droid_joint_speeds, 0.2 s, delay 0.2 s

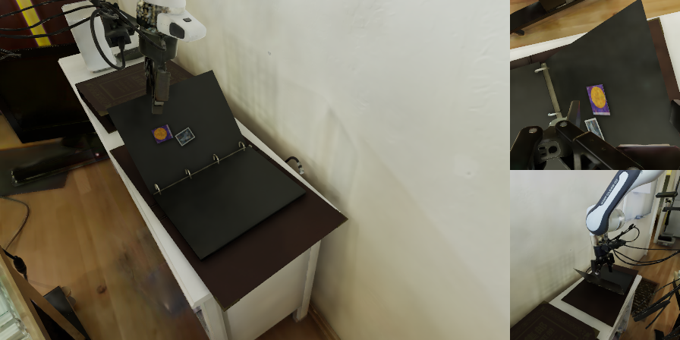R joints 33 29 -32 -125 30 130 4, 475 32 170, -27 12 -95, 41 91 0, 87. Camera 182 -589 570, 50 52 -69, 70 -72 -3

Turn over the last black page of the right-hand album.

[-0.02, -0.05, -0.06, -0.03, -0.02, -0.02, 0.02, 0.03]
